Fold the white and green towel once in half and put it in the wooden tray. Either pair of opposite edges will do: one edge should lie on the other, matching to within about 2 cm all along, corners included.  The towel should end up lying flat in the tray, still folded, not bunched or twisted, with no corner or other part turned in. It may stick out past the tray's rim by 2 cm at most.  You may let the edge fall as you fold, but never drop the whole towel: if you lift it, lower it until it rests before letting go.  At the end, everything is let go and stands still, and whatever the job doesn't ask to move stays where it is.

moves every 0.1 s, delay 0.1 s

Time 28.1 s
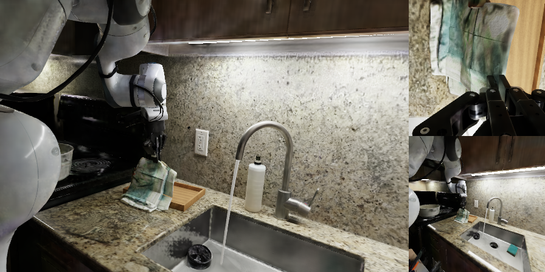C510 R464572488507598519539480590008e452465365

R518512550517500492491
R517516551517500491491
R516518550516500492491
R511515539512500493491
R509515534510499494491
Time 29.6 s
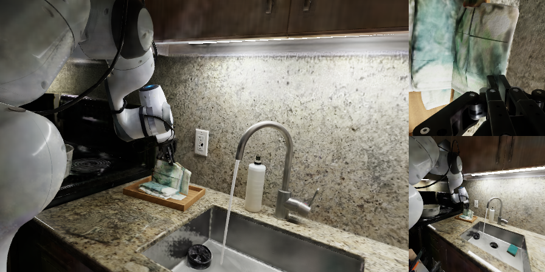C510 R475581511520586546535450579008e451478376

R500506513504499497491
R499504511503499498491
R499504511503499498491
R499504510503499498491
R499504510503499498491
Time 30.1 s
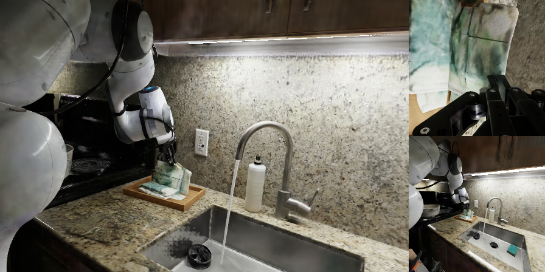C510 R475581512521585548535448578008e450480377

R499504508502499498491
R499504506
R500502504
hold
hold
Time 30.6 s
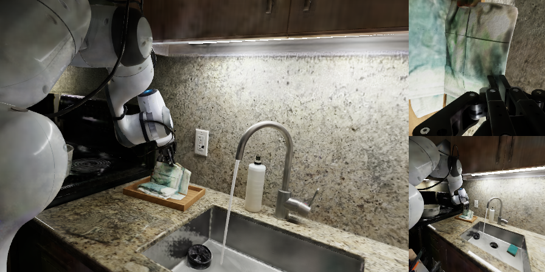C510 R475583515522584550533446577008e450482378

R501498499
R500499498
R500499498
R500499498
R500499498
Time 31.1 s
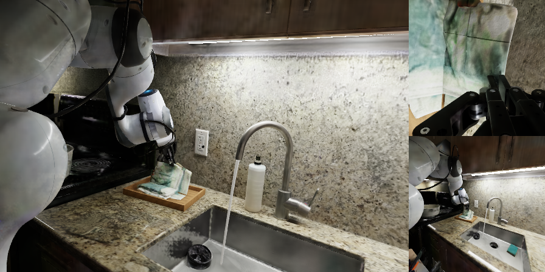C510 R475582515522584550533446577008e449482379

R500499498
R500499498
R500499498
R494498484505500498491
R489496471511500496491
R486497465511500496491
R481502454511501496491
R480505449511501496492
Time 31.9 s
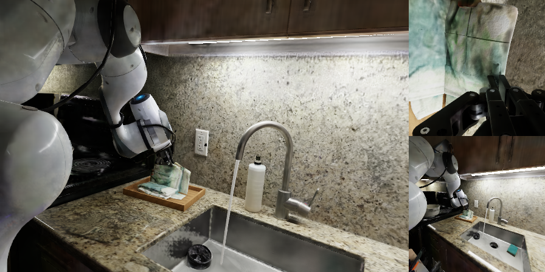C510 R473582512526577559529436571008e442480378

R483506451510501497492
R483513451509501498492
R485519454509501498492
R489523460507501498492
R491524465506501498492
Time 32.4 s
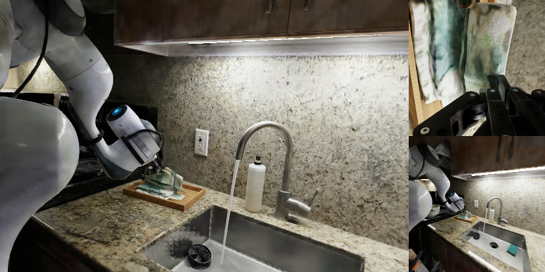C510 R465585496529568568526426562008e419480374

R494523472504501498492
R497521477e482514499
R500521483501501500492e494509502
R501523487499500500492
R502517491
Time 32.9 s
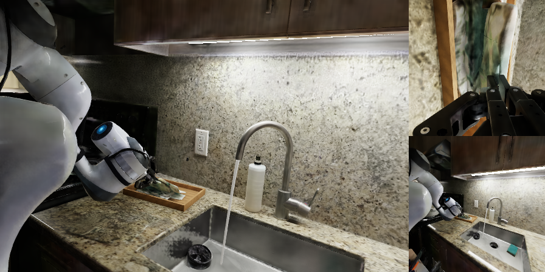C510 R462594487530565570527424559008e408487373

R505516497496499501492
R506515501494499502492
R506515504492499503492
R505510505493499502492
R503504507492499502492
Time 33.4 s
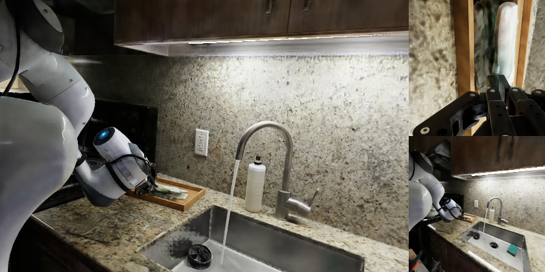C510 R463599487530568567528427562008e410488375

R502501508491499503492
R501501508490499504492
R502500509489498504492
R503498509490498504492
R502497507492498503492
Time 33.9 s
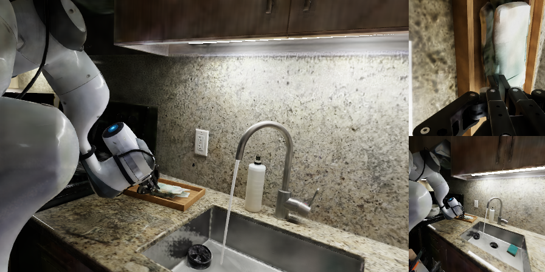C510 R464601489527575560531434568008e420484377

R501497504495498502492
R499498501496498501492
R497501498497499500492
R497501498497499500492
R497501498497499499492
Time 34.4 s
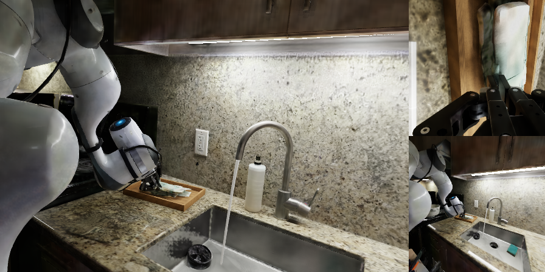C510 R465600491525578558532437571008e427481377

R498500499
hold
R502499499
R502500499
hold
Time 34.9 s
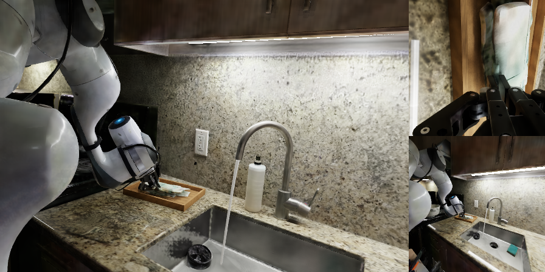C510 R464600491525579556531439573008e428480376

hold
hold
hold
R500501499500500501517
R500501499500500501517
R500501499500500500516
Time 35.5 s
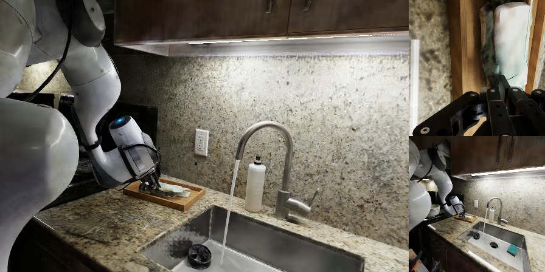C510 R464600491525579556531439573016e428480377

R500500500500500500508
hold
hold
hold
hold
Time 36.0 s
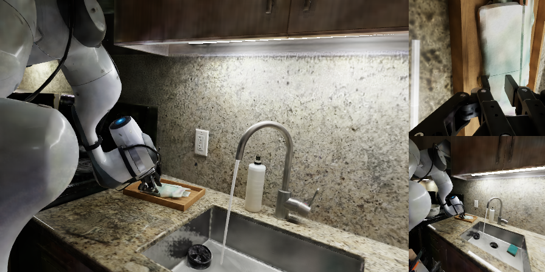C510 R465601491525579556531439573024e428480377

hold
hold
hold
R494479492495500502520
R488458484489500505520
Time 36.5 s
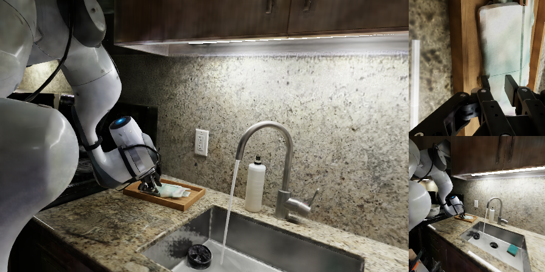C510 R464601490525579556531439573025e430478375

R483440481483500508540
R483425479479499509531
R486425482477498509540
R487435487477499510533
R491462494484499507524
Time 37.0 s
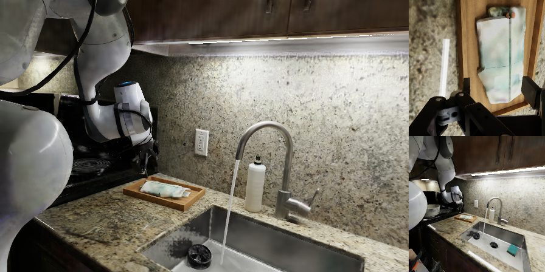C510 R457577484515593532537464586073e442462364

R496487500491500504514
R502506503496500501505
R505513503
R507512505
R507510506
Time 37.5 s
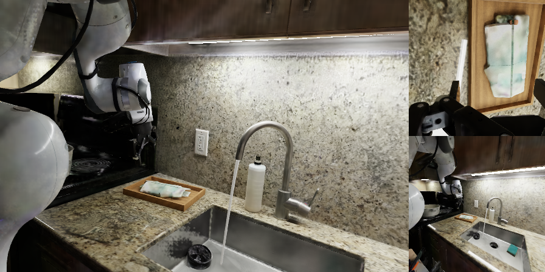C510 R454572483511596526537472589087e445459360

R507506507
R504503506
R502501505
R500499502
hold
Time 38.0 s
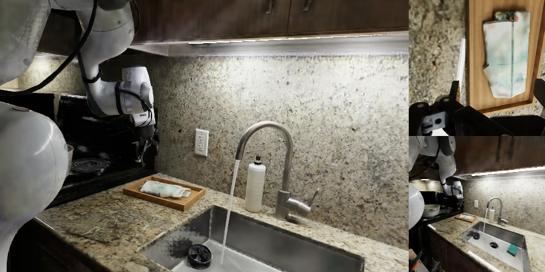C510 R456574485511596525538472588087e445461362

hold
R499499498
R499500498
R499500498
R499500498
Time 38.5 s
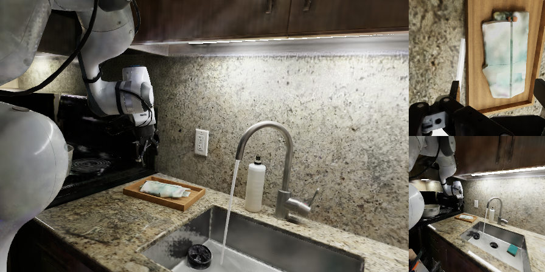C510 R456574485511596525538472588087e445461362

R499500498
hold
hold
hold
hold
